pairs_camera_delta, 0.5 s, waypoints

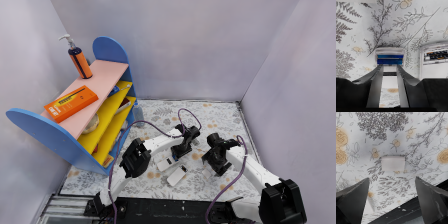R 234 306 784, 11 56 82, 62 60 -50, 74. L 47 262 851, 2 61 79, 53 67 -53, 21. Camera 859, 1 -64 -77

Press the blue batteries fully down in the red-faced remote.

R: position x=+0 y=+0 z=+0 rotation rx=+0.0 ry=+0.1 rz=+0.0 grip=+1 | L: position x=-1 y=+13 z=+14 rotation rx=-1.2 ry=-1.5 rz=+1.2 grip=-1
